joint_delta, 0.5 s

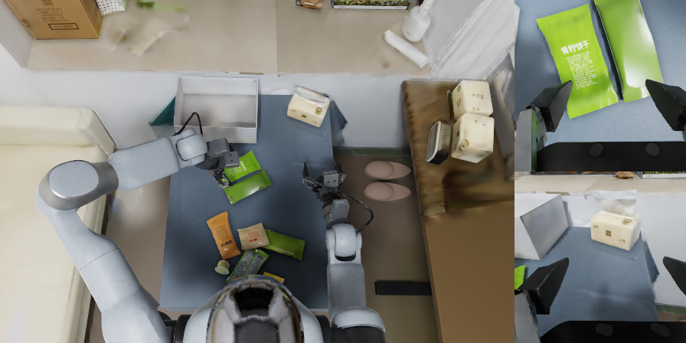R joints -76 81 33 116 7 -25 -9, 538 -218 130, 95 14 -27, 14 -99 0, 98. L joints -44 -58 102 -90 -71 26 28, 509 81 68, 7 -35 -93, -98 -19 -1, 81. Camera 38 8 1307, 36 -2 -93, 1 -100 2

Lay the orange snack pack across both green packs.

L416469561431703347666501
